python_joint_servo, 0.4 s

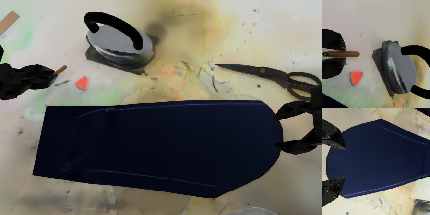R joints -12 -48 15 -121 -1 36 80, 379 -163 57, 1 64 -77, 100 -2 0, 58. L joints -34 61 -27 -66 26 19 -61, 554 445 36, 47 -53 -70, -75 -66 0, 13. Camera 157 -3 849, 34 14 -93, 4 -99 -14
right.servo_j([-0.210, -0.844, 0.261, -2.109, -0.011, 0.634, 1.396])
right.gripper.move(0.058)
left.servo_j([-0.592, 1.059, -0.477, -1.148, 0.449, 0.334, -1.069])
left.gripper.move(0.013)

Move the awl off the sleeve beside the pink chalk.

left.servo_j([-0.594, 1.016, -0.488, -1.081, 0.430, 0.290, -1.052])
left.gripper.move(0.000)
